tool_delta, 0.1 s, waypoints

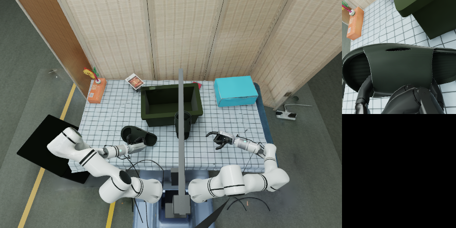R 243 1094 374, -89 -32 -31, -42 34 84, 96, tips -30 71 139, -37 152 143, -34 80 86, -46 80 70, -60 81 55. L -217 1091 407, -32 70 64, 85 50 -12, 86, tips 36 77 133, 49 149 141, 45 79 82, 56 80 65, 68 77 50. Camera 1277, 0 89 46, 100 1 0

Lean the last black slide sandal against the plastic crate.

R500500500499500501506t500500500i500498500 L519509493501507518455t500499500
